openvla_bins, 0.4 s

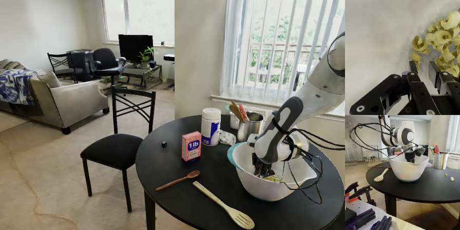R 397 277 979, -1 81 59, 27 57 -78, 23. Camera 701, 0 -91 -42

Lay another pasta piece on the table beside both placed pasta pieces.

128 131 130 128 128 128 70
